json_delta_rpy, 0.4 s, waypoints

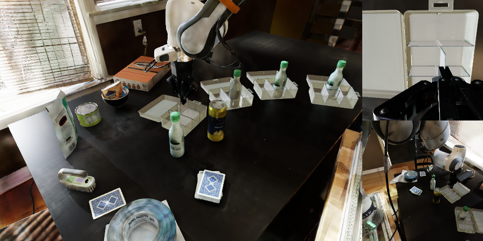R 625 -73 102, 2 -2 -100, -100 -1 -2, 1. Camera 195 495 546, 49 -63 -60, -80 -60 -3

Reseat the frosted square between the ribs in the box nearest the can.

{"arm": {"position": {"x": -0.5, "y": 0.6, "z": -2.6}, "rotation": {"roll": 0.2, "pitch": 0.1, "yaw": 0.0}, "grip": 0.00}}
